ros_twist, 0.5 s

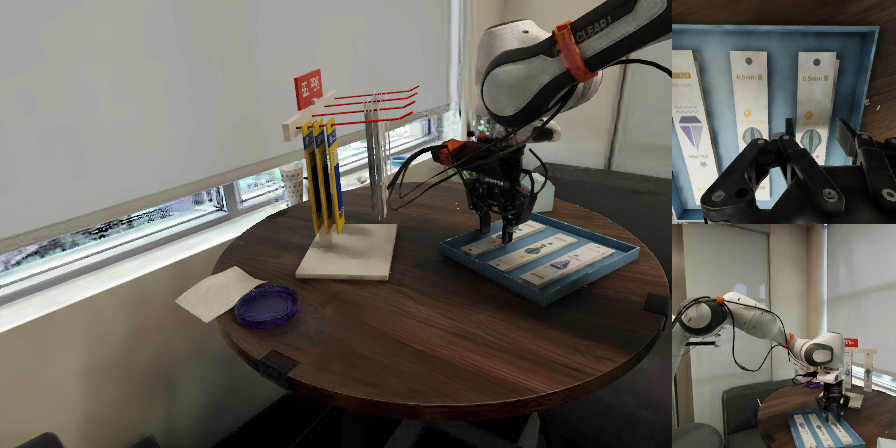R 629 -75 27, -1 -1 -100, 96 -27 -1, 47. Camera 302 626 386, 67 -63 -39, -71 -70 -9

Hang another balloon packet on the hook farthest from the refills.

twist: {linear: {x: -0.001, y: 0.001, z: -0.001}, angular: {x: 0.00, y: 0.00, z: 0.00}}
gripper: {position: 0.047}
